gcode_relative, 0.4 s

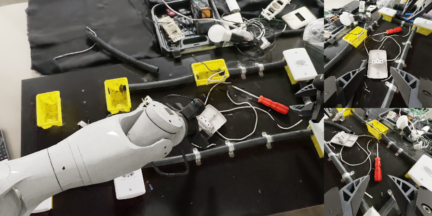R 428 -474 82, 42 42 -81, 75 -66 5, 43. L 417 -174 93, 31 -52 -79, -86 -51 0, 70. Camera 111 -12 860, 43 -9 -90, -20 -98 0

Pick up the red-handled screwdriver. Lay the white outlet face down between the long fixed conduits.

T1 G91 G1 X-2.4 Y-3.2 Z9.0 A0.0 B0.0 C0.0 S43.9
T2 G91 G1 X-3.0 Y4.4 Z8.1 A0.0 B-0.1 C0.0 S70.0
